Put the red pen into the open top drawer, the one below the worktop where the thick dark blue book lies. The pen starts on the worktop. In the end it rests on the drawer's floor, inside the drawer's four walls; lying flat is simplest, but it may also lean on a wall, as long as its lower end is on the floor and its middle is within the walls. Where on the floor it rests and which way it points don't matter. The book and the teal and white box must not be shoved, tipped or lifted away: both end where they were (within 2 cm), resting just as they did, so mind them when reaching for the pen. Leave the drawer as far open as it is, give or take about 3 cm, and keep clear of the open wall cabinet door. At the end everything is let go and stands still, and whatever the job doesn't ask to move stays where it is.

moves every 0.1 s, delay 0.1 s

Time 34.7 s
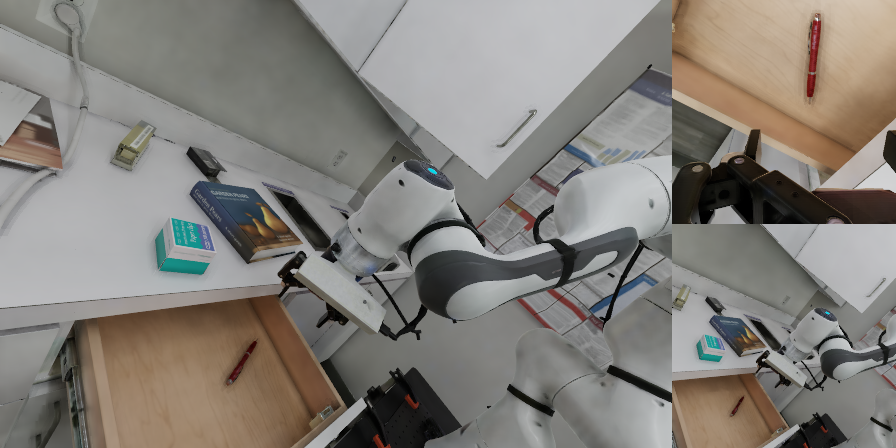C516 R540580359503598521401500516088e634447342

hold
hold
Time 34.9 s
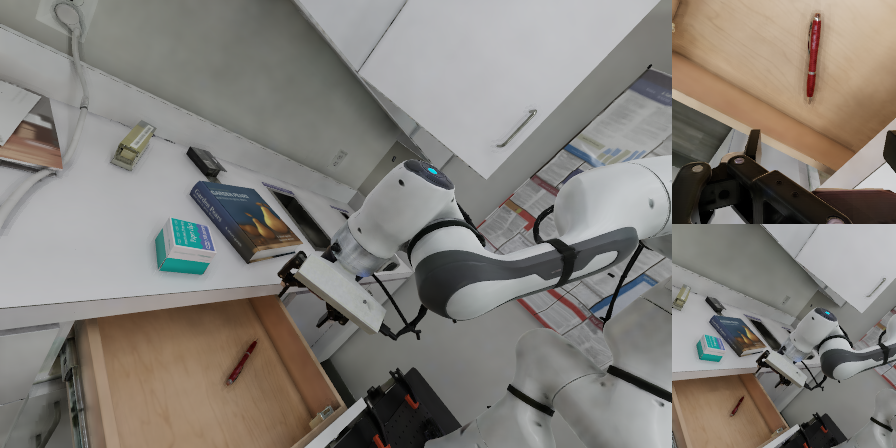C516 R539580359503598521401500516088e634447342

hold
hold
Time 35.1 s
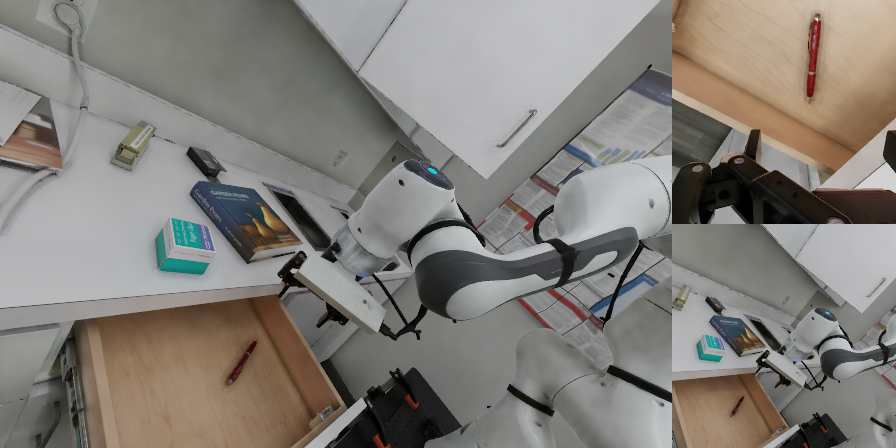C516 R540580359503598521401500516088e634447342

hold
hold
